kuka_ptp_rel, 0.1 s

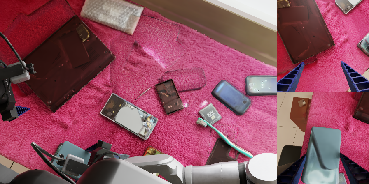R joints -70 -21 101 -114 -30 44 -59, 115 147 51, -9 62 -78, 99 14 0, 82. L joints -48 114 -97 -125 104 8 130, 215 368 111, 30 -30 -90, -70 -71 0, 89. Camera 136 -9 1121, 21 10 -97, 44 -90 0

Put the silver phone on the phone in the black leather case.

R: PTP_REL {A1 1.85, A2 0.05, A3 -0.69, A4 0.87, A5 -0.23, A6 0.17, A7 -2.59}
R: GRIP(65.7)
L: GRIP(89.4)
